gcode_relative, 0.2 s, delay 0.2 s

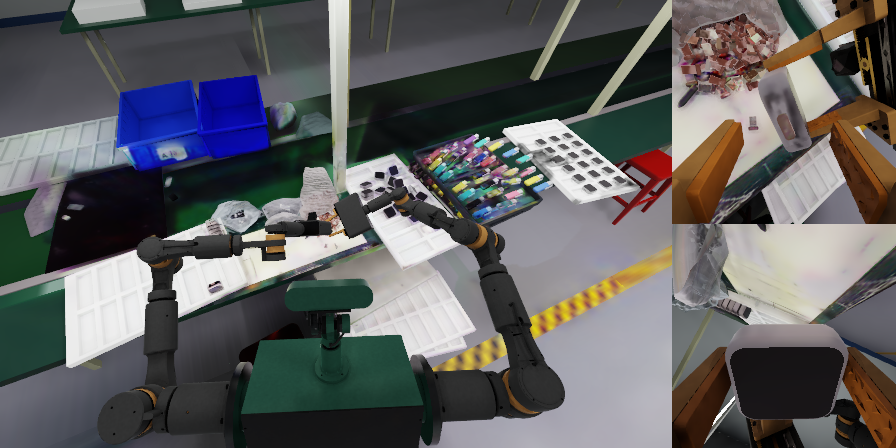R 575 -5 119, -14 87 -47, -84 -36 -41, 47. L 546 25 150, 53 -42 -74, -24 -91 35, 40. Camera -97 -4 1001, 62 -2 -79, -4 -100 0

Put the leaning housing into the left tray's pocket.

T1 G91 G1 X-2.9 Y1.9 Z8.6 A0.0 B0.0 C0.0 S35.4
T2 G91 G1 X1.0 Y-0.2 Z6.0 A-3.9 B3.6 C5.8 S39.5
